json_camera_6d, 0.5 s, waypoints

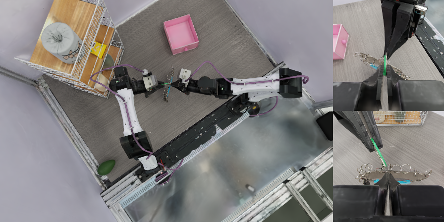R 31 -127 1033, -92 -21 32, 27 -95 14, 3. L -22 -121 989, 94 -22 27, 26 96 -13, 3. Camera 1181, 0 -11 -99
{"right": {"position": [0.031, -0.127, 1.033], "rotation": [-0.273, -0.216, -0.937, 0.267, -0.953, 0.142], "gripper": 0.003}, "left": {"position": [-0.022, -0.121, 0.989], "rotation": [0.233, -0.191, -0.954, 0.261, 0.957, -0.128], "gripper": 0.003}}

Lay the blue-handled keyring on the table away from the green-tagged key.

{"right": {"position": [0.032, -0.135, 1.041], "rotation": [0.090, -0.101, -0.991, 0.123, -0.986, 0.112], "gripper": 0.000}, "left": {"position": [-0.031, -0.124, 0.997], "rotation": [0.230, -0.198, -0.953, 0.270, 0.954, -0.133], "gripper": 0.000}}
